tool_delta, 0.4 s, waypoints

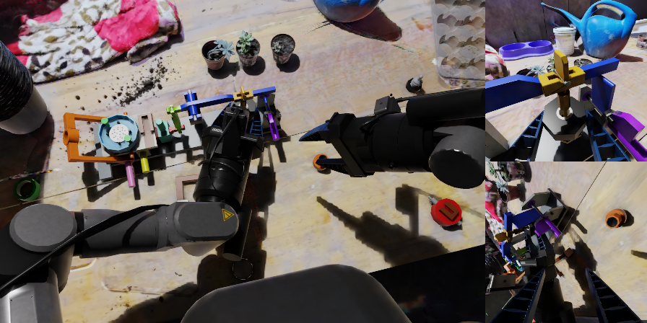R 129 697 247, -59 77 24, 59 61 -52, 55. L 0 771 362, 20 25 95, 98 1 -21, 52. Camera 841, 0 95 31, 100 0 0

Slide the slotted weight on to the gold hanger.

R500500500500500499499 L504500498499499500458
